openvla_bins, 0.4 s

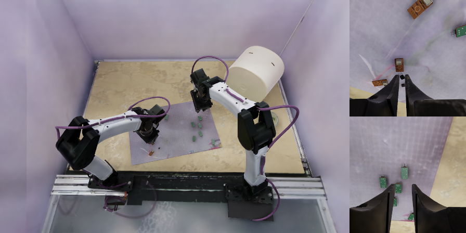R 128 -38 973, -6 18 98, 96 -24 10, 25. L -114 115 946, -11 30 95, 70 -65 29, 7. Camera 915, -3 -48 -87

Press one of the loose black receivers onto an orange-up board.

128 128 128 128 128 128 75 128 128 128 128 128 128 0
